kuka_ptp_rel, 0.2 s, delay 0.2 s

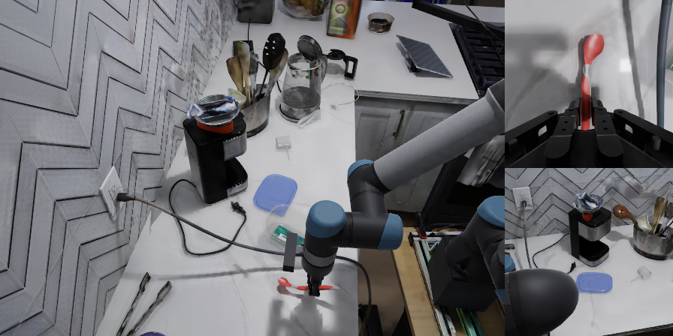R joints -175 -78 126 -138 -90 5, 440 172 44, 0 0 -100, 0 -100 0, 12. Camera 500 686 976, 12 -69 -71, -99 -17 -1

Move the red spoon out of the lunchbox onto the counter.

PTP_REL {A1 0.00, A2 0.23, A3 0.07, A4 -0.29, A5 0.00, A6 0.00}
GRIP(0.0)
